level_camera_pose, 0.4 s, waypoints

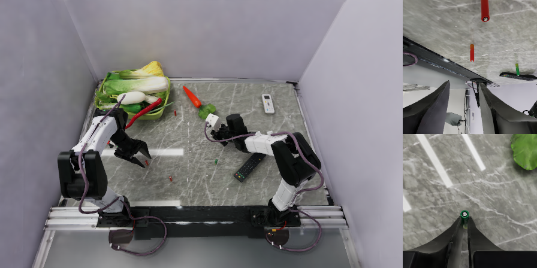R 88 911 546, -62 61 49, 47 -21 86, 9. L -213 832 380, 33 93 -17, 47 0 88, 40. Camera 953, 2 85 52, 100 -2 0
R522728386438561549547479586009 L447708345533593483547500588040

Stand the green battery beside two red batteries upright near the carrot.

R522717394424522561562495579000
